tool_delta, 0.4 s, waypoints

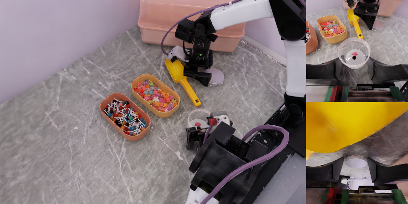R 204 730 649, 0 100 0, 15 0 99, 85. L 159 719 407, -20 17 96, 98 0 21, 82. Camera 742, 0 81 58, 100 0 0

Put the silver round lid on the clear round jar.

R490502499500500502500 L497500500499499501491
